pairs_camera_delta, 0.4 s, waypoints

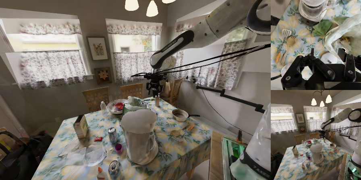R 151 44 727, -8 96 27, -84 -21 49, 70. Camera 663, -7 -93 -36

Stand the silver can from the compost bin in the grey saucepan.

position x=-43 y=+15 z=+81 rotation rx=-0.9 ry=+29.8 rz=+16.1
